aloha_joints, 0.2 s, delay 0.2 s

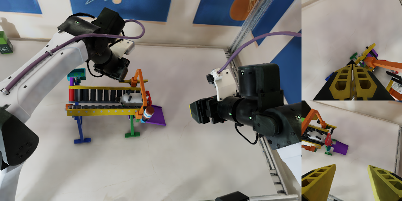R joints 12 60 66 -56 -5 -5, 275 -239 240, 61 20 -77, 32 -95 0, 70. L joints -33 127 130 -68 9 -3, 426 2 178, 26 -35 -90, -54 -83 17, 0. Camera -1 -2 699, 53 -14 -84, -8 -99 12
[-0.569, 2.208, 2.266, -1.191, 0.155, -0.048, 0.00, 0.203, 1.040, 1.157, -0.981, -0.082, -0.091, 0.75]

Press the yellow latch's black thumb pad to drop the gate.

[-0.551, 2.197, 2.197, -1.136, 0.180, -0.046, 0.00, 0.203, 1.040, 1.157, -0.981, -0.082, -0.091, 0.76]
